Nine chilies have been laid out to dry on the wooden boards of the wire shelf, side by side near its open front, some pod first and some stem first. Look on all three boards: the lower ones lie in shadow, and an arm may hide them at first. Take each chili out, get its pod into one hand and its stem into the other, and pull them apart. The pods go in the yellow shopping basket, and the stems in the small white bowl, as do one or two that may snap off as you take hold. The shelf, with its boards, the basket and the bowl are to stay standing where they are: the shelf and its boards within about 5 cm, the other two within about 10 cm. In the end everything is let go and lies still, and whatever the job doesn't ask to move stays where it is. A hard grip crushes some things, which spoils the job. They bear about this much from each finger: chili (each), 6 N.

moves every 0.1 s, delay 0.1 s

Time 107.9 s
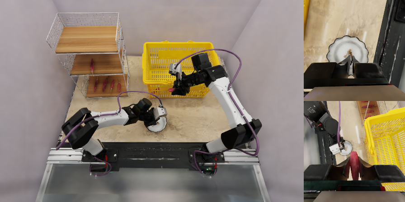C562 R528673361422562512517503599029 L511730337571569513524494403007

R507483533498505504500 L505511516507485495500
R508485534498504503500 L501510512506488495500
R508487533499504503500 L501506511505491495500
R509490533499504503500 L503501509505493496515
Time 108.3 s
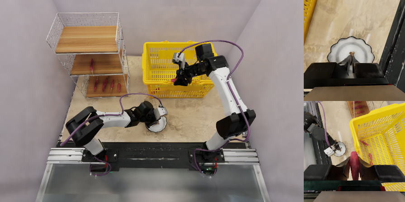C562 R532671374423561518525503597029 L512734340570568522533497406007

R509494531498504502500 L503499508504494496515
R509499531498503501500 L502500506504495497511
R510504531498502500500 L501501505503495498500
R511512528498501499500 L500500504502495498500
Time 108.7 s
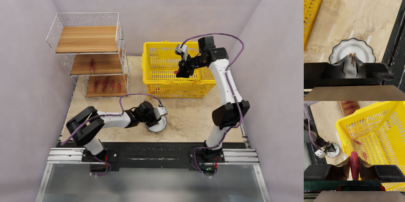C562 R536672387425562522531504595029 L513734341571566525535498406021

R512517526498501498500 L499499503502495499500
R512522522499500496500 L499493502501494499500
R512525521499499495500 L499487502500493499500
R512527519500499494500 L498478501500491498500
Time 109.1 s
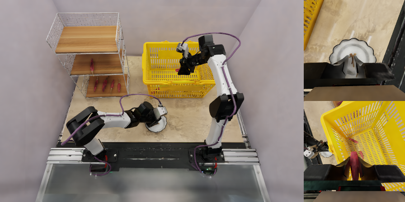C562 R540680396427565521533506594029 L513734341570566527537498407021

R513529519500498494500 L497469501500490497500
R514532517500498493500 L494455503501486495500
R514535517501498493500 L490447504502483494500
R512531516501498493500 L489450505502482494500
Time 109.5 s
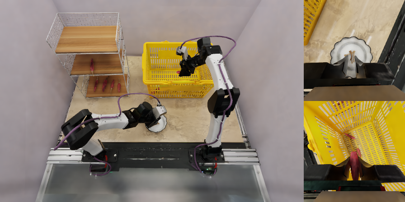C562 R545691402431570519532507594029 L511729340568567530543497410021

R512533514502498493500 L481453508503480493500
R512536514501497493500 L474458511503478494500
R511533511501498494500 L473465511503480495500
R512535512500498494500 L468468517504479495500
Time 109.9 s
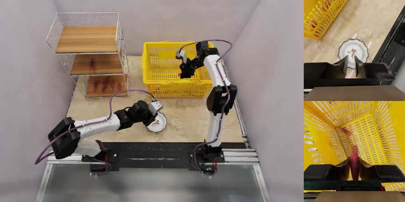C562 R548701406436575517531505595029 L506716340567561542556496417021

R513537511500498493500 L465473521504478496500
R512535511500497493500 L463477524504478497500
R513539510500497493500 L460478527504477497500
R514540509499497493500 L459478528505478497500
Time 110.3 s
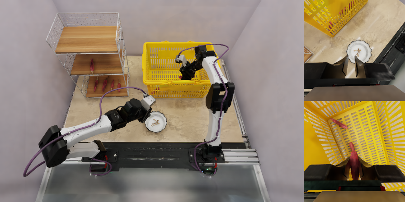C562 R552711408440578516530504595029 L499708344563557553567496426021

R515541508500497493500 L458478529505478497500
R515538508500498493500 L457476529506477497500
R513535506500498493500 L457475528506477497500
R511530507500498494500 L458474527506478497500
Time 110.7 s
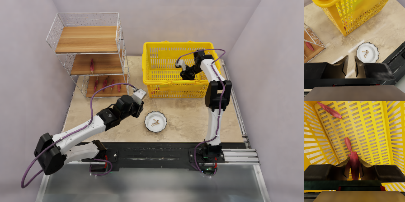C562 R556724410445582513528503596029 L488703351553554565579497439021

R509524506500498495500 L458471527507478496500
R508521504500498496500 L458467527508477496500
R506514502500498497500 L458463526510477495500
R504509501 L457461525510477496500
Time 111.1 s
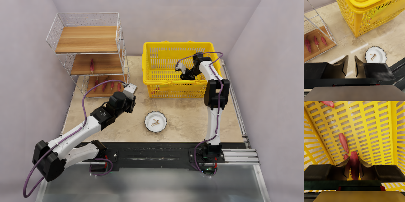C562 R559733412449585512526502597029 L476699358539551577590498456021

R502506500 L456462525511477496500
R501504499 L455463525510476497500
R500504498499500500516 L455464524510476497500
R500503497498500500516 L454463524510476497500
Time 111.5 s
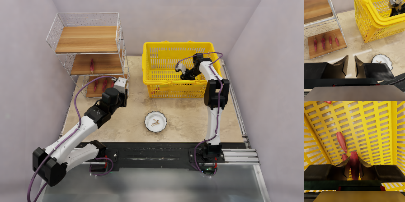C562 R560734413450586513525500597030 L464692364524546586596499474021

R500503497498500500512 L454463523511477497500
R500502497 L453463523511477498500
R500502497 L453463522511477498500
R500501497 L453461523512476499500
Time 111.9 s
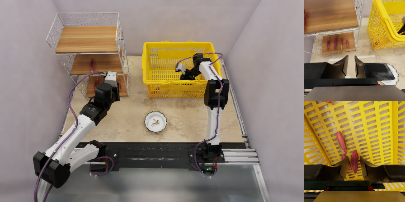C562 R560734413450586513525500597044 L452685370507541591600500493021

R500500498 L459465520511479499500
L459465520511479499500
L458464520512479499500
L459463520513480499500
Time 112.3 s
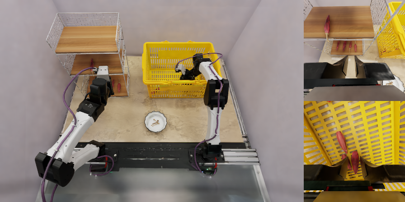C562 R560735413450586512525501597044 L441680375491537592600501510021

R500498501 L462464518513481499500
R500498501 L467466516512483499500
R500497502 L470468514511485500500
R500498502 L473469512511486500500
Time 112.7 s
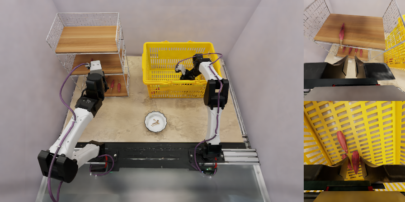C562 R560735412450586511525502597044 L432676380477533592597501524021

R500498502 L476472510510488500500
R500498501 L479473508510489499500
R499499501 L481474507509490499500
L482475507509490500500
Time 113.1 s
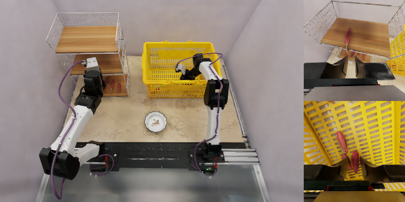C562 R560735413450586512525502597044 L428674382471530591595501530021

L483476507509491500500
L482477507509491500500
L484477506509491500500
L486477504508492500500
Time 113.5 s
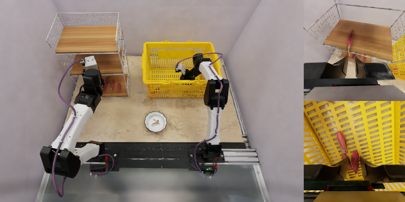C562 R560735413450586512525501597044 L425673384467529590594501534021

L489478503508494499500
L490478503508494499500
L490480502508495499500
L491480502507495499500
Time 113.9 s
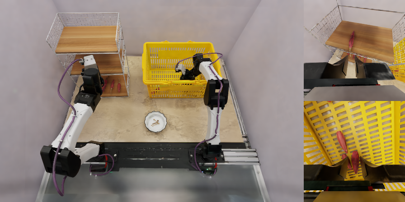C562 R560735413450586512525501597044 L424672384465528590593501536021

L492482502507495500500
L495486501505497500500
L497494500503498500500
hold
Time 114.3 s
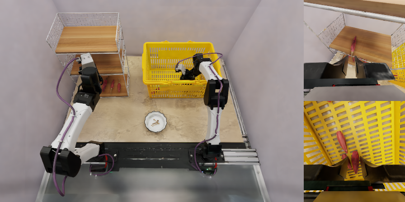C562 R560735413450586512525501597044 L422667385462523590592499540021

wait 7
L500502499
L500502500
L501503500
L501503500
L501503500
L500508505499500499500
L499512509
L498514511498499499500
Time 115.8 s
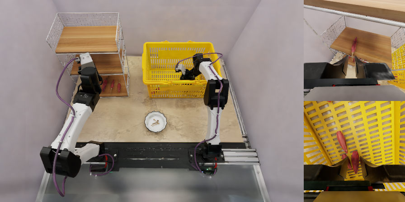C562 R560735413450586512525501597044 L421666385461521589591498541021

L498517513
L499517512
L499515511
L500512509
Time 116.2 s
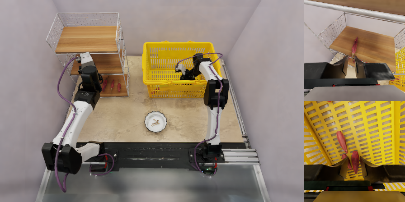C562 R560735413450586512525501597044 L420669387459523588591499542021

L501514507
L502516506
L502517505
L502514504
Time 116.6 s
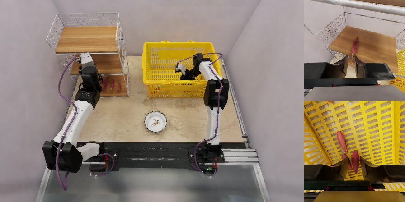C562 R560735413450586512525501597044 L420670388459522588591498542021

L502511504
L502509504
L502509504
L502510504
